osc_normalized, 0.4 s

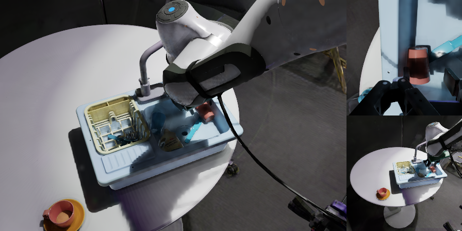R 619 -103 89, -7 -25 -96, 41 87 -26, 50. Camera 262 414 772, 43 -49 -76, -75 -66 0

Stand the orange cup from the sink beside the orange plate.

[-0.008, -0.013, -0.077, 0.000, 0.000, 0.000, -0.19]
